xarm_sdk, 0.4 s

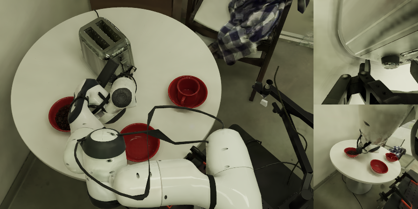R 647 -159 48, 58 -48 -66, 3 -79 61, 64. Camera -110 361 1295, 39 -35 -85, -68 -73 -1
arm.set_servo_cartesian([647.3, -159.3, 47.8, 137.3, -26.2, 24.5])
arm.set_gripper_position(616)

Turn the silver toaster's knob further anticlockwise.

arm.set_servo_cartesian([636.1, -154.0, 55.7, 137.4, -25.9, 24.3])
